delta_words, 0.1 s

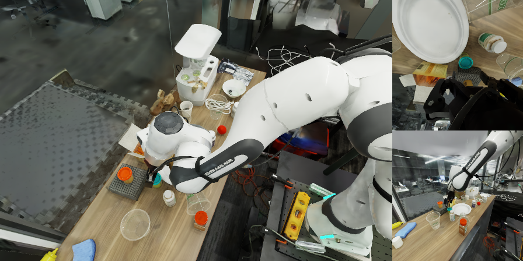R -166 730 314, -29 96 3, -13 -1 -99, 70. Camera 835, 0 82 57, 100 0 0

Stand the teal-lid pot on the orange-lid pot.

R right 6 down 3 tipaway 1 ccw 1 open 1
